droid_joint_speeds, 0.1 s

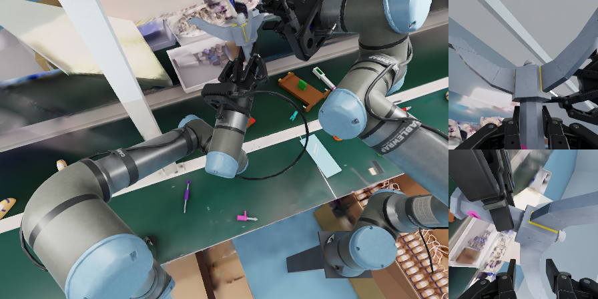R joints -40 -76 -93 -40 86 254, 477 -52 623, 60 64 -47, 8 53 84, 44. L joints -131 -98 -113 50 115 -20, 431 -20 569, 91 -25 33, -38 -81 45, 32. Camera -80 39 1008, 46 1 -89, -1 -100 -2

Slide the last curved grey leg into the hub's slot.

[-0.01, 0.01, 0.00, -0.01, 0.00, 0.00, 0.50, 0.00, 0.00, 0.00, 0.00, 0.00, 0.00, 1.00]
